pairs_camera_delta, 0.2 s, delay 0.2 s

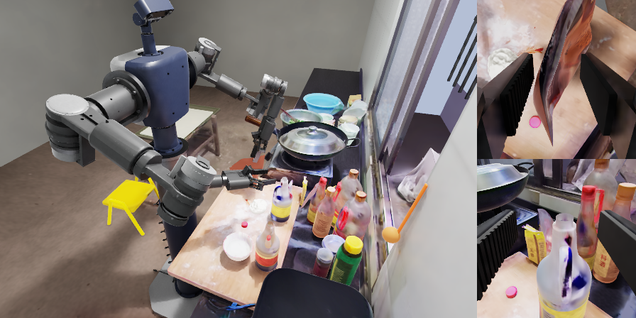R 127 69 1048, 92 -6 39, 36 53 -77, 61. L 74 -8 1212, -32 84 43, -20 -50 84, 37. Camera 920, 0 -83 -56

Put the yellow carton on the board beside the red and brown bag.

R: position x=+0 y=+0 z=+0 grip=+1 | L: position x=+16 y=-49 z=-29 rotation rx=-0.4 ry=-0.1 rz=-0.1 grip=+13
